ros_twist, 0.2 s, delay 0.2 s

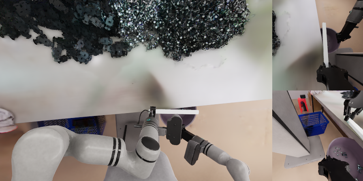R 21 -206 -60, 10 50 -86, 98 -19 0, 2. L 150 -76 33, -1 -20 -98, -100 5 0, 19. Camera 363 7 628, -17 0 -99, -2 -100 1

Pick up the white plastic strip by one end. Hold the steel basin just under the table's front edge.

right_twist: {linear: {x: -0.041, y: -0.046, z: -0.003}, angular: {x: 0.00, y: 0.00, z: 0.00}}
right_gripper: {position: 0.000}
left_twist: {linear: {x: 0.027, y: 0.023, z: 0.007}, angular: {x: 0.00, y: 0.00, z: 0.02}}
left_gripper: {position: 0.000}
